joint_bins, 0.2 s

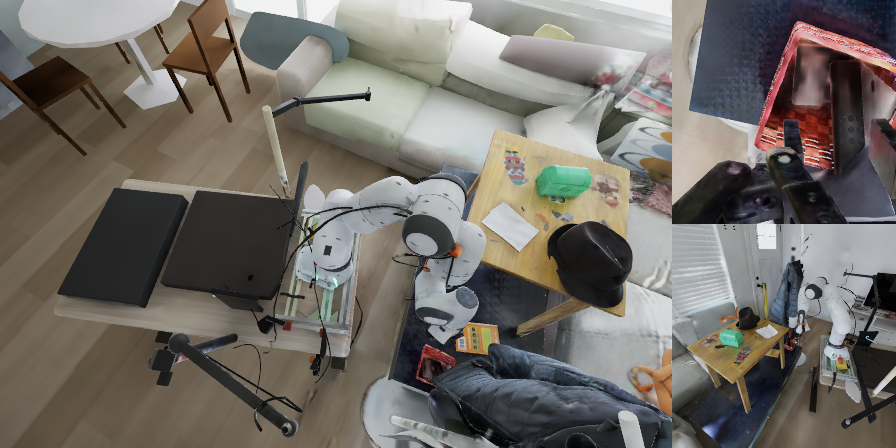R joints -4 33 -19 -143 -18 180 84, 419 -198 241, 3 -19 -98, 100 10 2, 38. Camera 68 -441 1499, -7 47 -88, 99 15 0

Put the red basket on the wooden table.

130 140 128 132 139 135 138 109
